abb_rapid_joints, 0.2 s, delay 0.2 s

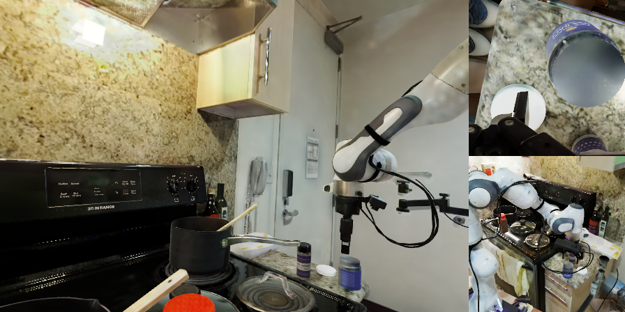R joints -15 -3 -27 -136 0 133 -40, 368 -320 108, 0 2 -100, -1 100 2, 84. Camera 343 525 360, 46 -89 3, -89 -46 5
MoveAbsJ [-14.6,-3.2,-26.7,-136.5,-0.1,133.5,-39.6], vmax, fine, tool0;
g_MoveTo 83.9;

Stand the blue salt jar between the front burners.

MoveAbsJ [-14.9,-6.2,-26.6,-139.2,-2.9,133.7,-37.3], vmax, fine, tool0;
